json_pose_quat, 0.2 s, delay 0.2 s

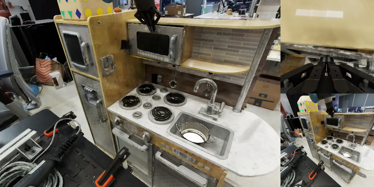R 789 100 400, 51 8 -86, 15 -99 0, 1. Camera 212 -320 516, 63 56 -54, 64 -77 -4
{"arm": {"position": [0.789, 0.100, 0.400], "rotation": [0.020, -0.962, -0.071, -0.264], "gripper": 0.001}}

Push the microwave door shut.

{"arm": {"position": [0.798, 0.097, 0.396], "rotation": [0.021, -0.963, -0.070, -0.261], "gripper": 0.000}}
